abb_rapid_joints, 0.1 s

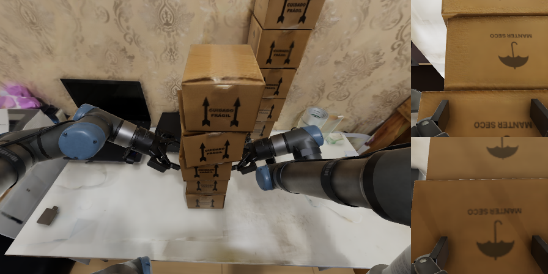R joints -76 -105 -131 -9 151 117, 435 -87 192, -2 90 -44, -100 -3 0, 88. L joints -72 -78 -124 -91 39 -62, 390 73 255, 1 -82 -57, 100 1 0, 87. Camera 22 -21 745, 69 2 -72, 4 -100 0
T_ROB_R: MoveAbsJ [-75.6,-104.9,-130.7,-9.2,151.1,117.2], vmax, fine, tool0;
T_ROB_R: g_MoveTo 87.6;
T_ROB_L: MoveAbsJ [-71.8,-77.7,-124.4,-91.4,38.9,-62.2], vmax, fine, tool0;
T_ROB_L: g_MoveTo 87.1;

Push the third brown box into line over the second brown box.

T_ROB_L: MoveAbsJ [-73.8,-78.9,-123.9,-88.2,38.0,-65.1], vmax, fine, tool0;
